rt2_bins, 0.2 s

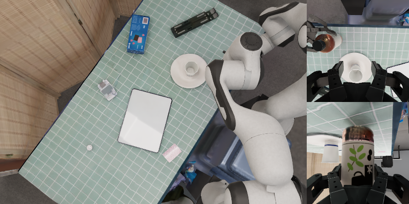R 281 -332 97, 38 86 -34, -92 40 0, 56. L 312 -219 278, -1 0 -100, -2 100 0, 55. Camera 388 215 1371, 10 -14 -99, -84 -55 0

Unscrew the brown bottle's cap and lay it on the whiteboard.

0 128 128 123 128 128 128 206 128 128 128 128 128 128 91
